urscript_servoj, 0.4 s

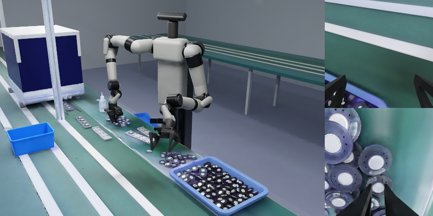R joints -2 99 -63 -122 9 25 -9, 157 -375 15, -1 0 -100, 92 -40 -1, 16. L joints 3 17 3 -120 3 66 -3, 590 282 185, 73 13 -67, -2 -98 -20, 89. Torso joints 680. Base. Camera 1627 961 825, -79 -51 -34, -54 84 0
servoj([-0.0323, 1.7254, -1.0909, -2.1267, 0.1568, 0.4308, -0.1585]) # right
rq_move(210) # right
servoj([0.0537, 0.3017, 0.0551, -2.1011, 0.0450, 1.1503, -0.0460]) # left
rq_move(2) # left
set_torso([0.680])
set_base([0.000, 0.000, 0.0000])

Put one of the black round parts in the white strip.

servoj([-0.0429, 1.7545, -1.0993, -2.1579, 0.1619, 0.4303, -0.1556]) # right
rq_move(236) # right
set_base([0.000, 0.000, -0.0002])
